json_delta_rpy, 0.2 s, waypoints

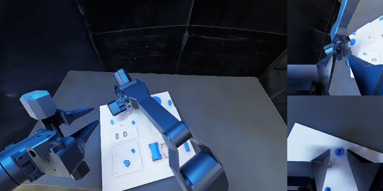R 485 100 46, 39 28 -88, 58 -81 -1, 36. L 286 122 303, 79 -47 -39, -53 -21 -82, 33. Camera 173 -18 561, 57 7 -82, 6 -100 -4

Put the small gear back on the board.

{"right": {"position": {"x": 1.6, "y": -1.6, "z": 0.7}, "rotation": {"roll": -0.1, "pitch": -0.2, "yaw": -0.3}, "grip": 0.42}, "left": {"position": {"x": 0.0, "y": 0.0, "z": 0.2}, "grip": 0.40}}
